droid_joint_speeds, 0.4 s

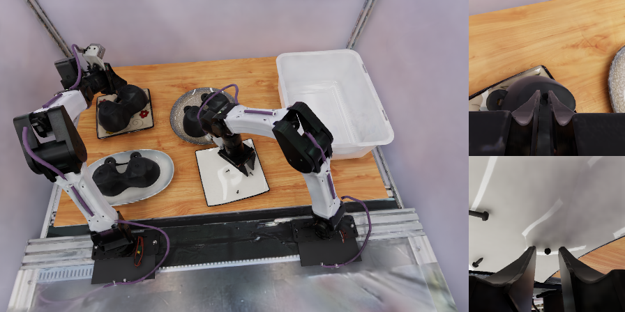R joints 47 119 85 -65 3 5, 217 -86 26, -8 -16 -98, 67 -74 6, 27. L joints 14 116 83 4 38 7, 550 333 141, 81 -44 -38, -40 -90 20, 6. Camera -166 -18 847, 47 -3 -88, -8 -100 -1

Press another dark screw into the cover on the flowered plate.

[-0.01, 0.00, -0.04, 0.05, 0.00, -0.01, 0.77, -0.02, 0.00, -0.01, 0.02, -0.02, -0.01, 1.00]
